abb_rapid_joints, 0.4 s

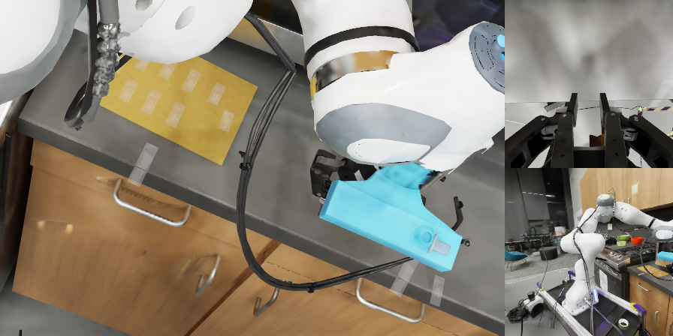R joints 26 50 -80 -131 64 121 -67, 312 -404 199, 0 0 -100, -46 -89 0, 30. Camera 3 2 1008, 39 -33 -86, -13 -95 30
MoveAbsJ [25.8,49.8,-79.9,-130.5,63.8,120.7,-67.3], vmax, fine, tool0;
g_MoveTo 30.1;

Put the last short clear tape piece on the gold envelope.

MoveAbsJ [11.3,50.6,-75.6,-123.6,62.2,119.7,-76.4], vmax, fine, tool0;
g_MoveTo 30.3;
